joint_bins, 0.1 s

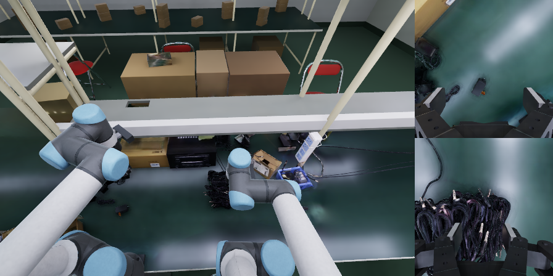R joints -184 -117 141 -120 -90 88, 296 -175 159, 10 0 -99, -99 3 -10, 46. L joints -204 -116 115 -90 -90 17, 336 288 317, 1 0 -100, -66 -75 -1, 85. Camera -96 -50 967, 66 -2 -75, -4 -100 0

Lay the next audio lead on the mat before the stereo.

142 140 118 133 120 143 138 128 128 128 128 128 128 255
